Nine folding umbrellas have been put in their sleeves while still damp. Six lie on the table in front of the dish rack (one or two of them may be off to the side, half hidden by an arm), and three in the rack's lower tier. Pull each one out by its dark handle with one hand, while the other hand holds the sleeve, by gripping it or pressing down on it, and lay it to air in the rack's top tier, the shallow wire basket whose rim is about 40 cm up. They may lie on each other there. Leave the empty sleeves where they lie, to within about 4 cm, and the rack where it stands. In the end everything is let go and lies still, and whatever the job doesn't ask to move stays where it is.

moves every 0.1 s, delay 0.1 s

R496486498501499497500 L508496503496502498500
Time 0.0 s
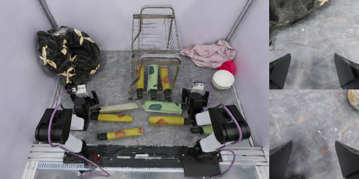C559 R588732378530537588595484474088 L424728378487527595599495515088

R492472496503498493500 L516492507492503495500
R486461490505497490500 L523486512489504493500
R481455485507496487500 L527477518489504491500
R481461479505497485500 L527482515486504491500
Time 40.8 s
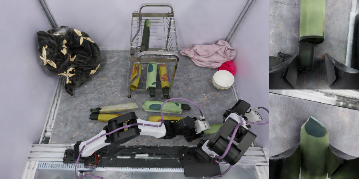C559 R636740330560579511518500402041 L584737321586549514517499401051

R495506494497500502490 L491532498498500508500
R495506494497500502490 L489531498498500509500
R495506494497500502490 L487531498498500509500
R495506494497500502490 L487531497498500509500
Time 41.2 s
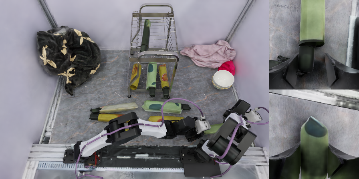C559 R636740330560579511518500402041 L586737321587547515517499401051

R495506494497500502490 L486531497498501510500
R495506494497500502490 L486531497498500510460
R495506494497500502490 L486531497498500510460
R495506494497500502490 L486530497498500510460
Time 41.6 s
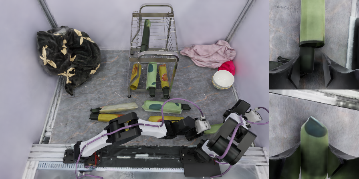C559 R636740330561579511518500402041 L586737322587546515517499401035

R495506494497501502490 L486529496498501510472
R495506494497501502490 L486530496498501510472
R495506494497501502490 L486529496498501510472
R499502496499502501490 L486514497499501506490
R502497499500502500490 L487499497500501502490
R503496500 L487496497
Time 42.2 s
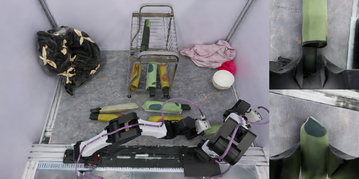C559 R636740330561579511519500402040 L586737322587546515517500402029

R503495500 L476493496
R503493500500502502490 L465489494499501503490
R503493500 L452490492499501504490
R502493500 L447489492499501503490
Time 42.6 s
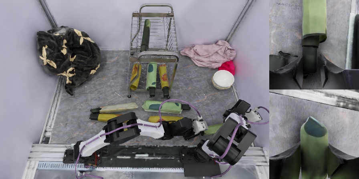C559 R636740330560579511519500402040 L581737321588545515517500402029

R503493500 L457489494
R503493500 L458488495
R503493501 L457487495
R503493501 L460487496
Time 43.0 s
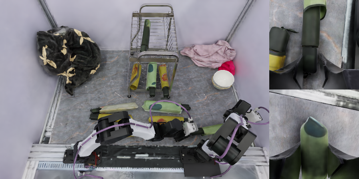C559 R635740330560580511518500402040 L569737319587548515517499402029

R503493501 L457486496
R504493502 L457486497
R505493504 L461485499
R506493505502501497490 L459485500501501499490
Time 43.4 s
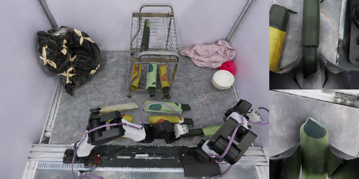C559 R635740329557582508517498402040 L556737316586549514516499401029

R506493506502501497490 L458484501
R506494506502501497490 L462484502
R505495505502501497490 L464483502
R504497503 L470482503501501497490
